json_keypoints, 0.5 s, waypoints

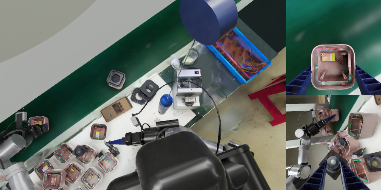R 219 146 155, 28 93 -24, -11 -22 -97, 33. L 440 503 45, 49 -9 -87, -17 -99 0, 83. Camera 138 25 1112, 25 -9 -96, -33 -95 0
{"right": {"points": [185.0, 34.9, 184.1, 221.7, 152.1, 180.4, 216.1, 140.3, 129.1]}, "left": {"points": [380.6, 513.5, 149.3, 430.9, 452.4, 45.6, 448.6, 553.7, 45.4]}}

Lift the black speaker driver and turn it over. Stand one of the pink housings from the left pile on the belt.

{"right": {"points": [195.7, 66.5, 200.2, 242.4, 176.4, 184.9, 231.7, 176.8, 168.0]}, "left": {"points": [380.2, 512.8, 138.7, 433.9, 471.7, 34.8, 444.5, 533.1, 34.7]}}
